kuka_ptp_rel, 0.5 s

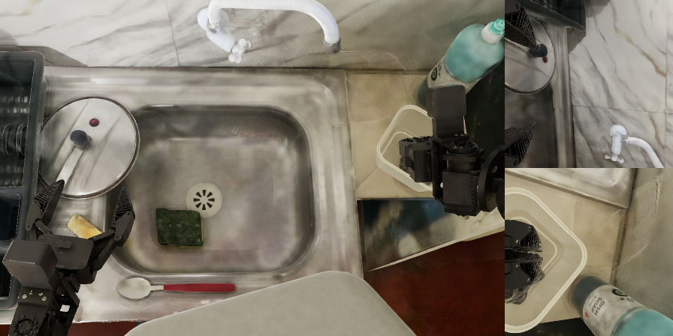R joints -11 -50 10 -116 -85 66 -50, 467 -332 181, 56 -10 -82, 7 -98 17, 6. L joints 47 8 8 -148 10 25 -4, 369 232 269, 94 -13 -30, -14 -99 0, 92. Camera 150 15 992, 31 -5 -95, -2 -100 4

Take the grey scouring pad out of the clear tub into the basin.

R: PTP_REL {A1 -2.88, A2 -1.17, A3 -3.56, A4 -1.83, A5 -13.83, A6 4.40, A7 -10.65}
R: GRIP(88.5)
